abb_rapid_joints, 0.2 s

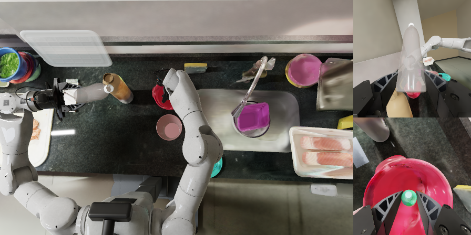R joints 22 -72 -55 -60 83 36 48, 561 -141 94, 10 20 -98, 88 -47 0, 30. L joints 39 -29 -61 -84 -65 10 -74, 452 170 401, 14 -99 1, -96 -14 -23, 56. Camera 242 -198 1173, 17 1 -98, 3 -100 -1
T_ROB_R: MoveAbsJ [22.2,-72.2,-54.7,-59.9,83.4,35.7,48.0], vmax, fine, tool0;
T_ROB_R: g_MoveTo 30.1;
T_ROB_L: MoveAbsJ [38.6,-29.0,-61.5,-84.3,-64.7,9.6,-74.0], vmax, fine, tool0;
T_ROB_L: g_MoveTo 55.8;

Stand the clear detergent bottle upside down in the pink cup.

T_ROB_R: MoveAbsJ [16.2,-73.2,-56.2,-58.4,85.4,32.2,43.4], vmax, fine, tool0;
T_ROB_R: g_MoveTo 17.8;
T_ROB_L: g_MoveTo 43.1;
